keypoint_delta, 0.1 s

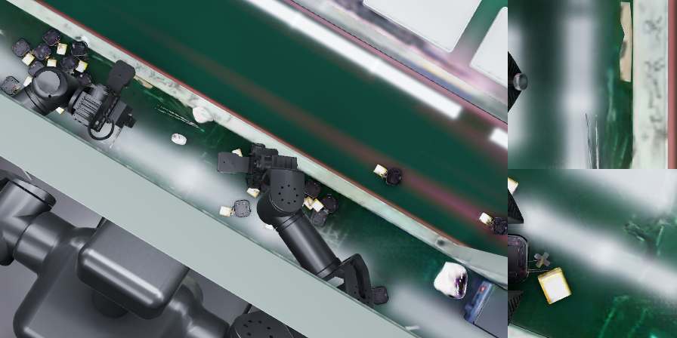R -9 1495 78, -21 98 1, 10 1 99, 63. L -343 1448 198, -1 100 -3, 86 0 -51, 5. Camera 1507, 0 100 5, 100 0 0

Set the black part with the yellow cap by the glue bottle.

R500500500499500496500500505 L499513502491499494499499489
